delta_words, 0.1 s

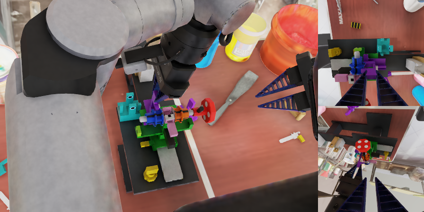R 276 493 350, -67 74 7, 19 26 -95, 19. L 71 579 401, -24 97 -6, -24 0 97, 20. Camera 856, 11 83 54, 99 -14 0

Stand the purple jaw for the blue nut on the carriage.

R right 0 tipaway 0 open 1 L right 1 near 5 tipaway 0 close 20
